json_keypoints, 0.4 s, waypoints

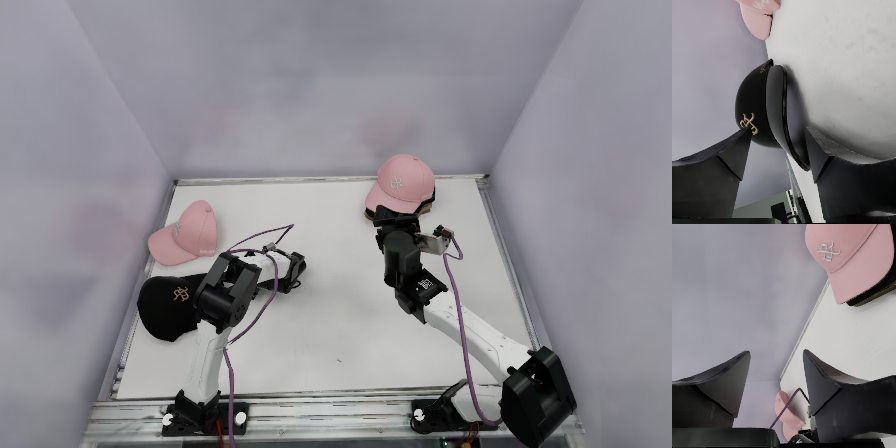R 407 -144 279, 97 -16 -17, -21 -29 -93, 59. L 352 300 39, 34 90 -28, -12 -25 -96, 58. Camera -92 -18 985, 56 0 -83, -2 -100 -1
{"right": {"points": [290.5, -125.0, 299.2, 415.6, -132.7, 315.6, 398.7, -155.5, 241.4]}, "left": {"points": [310.8, 192.6, 72.0, 347.0, 290.6, 1.3, 356.7, 310.0, 76.2]}}

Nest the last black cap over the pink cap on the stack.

{"right": {"points": [290.5, -125.0, 299.2, 415.6, -132.7, 315.7, 398.7, -155.6, 241.3]}, "left": {"points": [307.3, 221.3, 87.9, 345.2, 315.1, 12.4, 353.1, 338.9, 86.7]}}
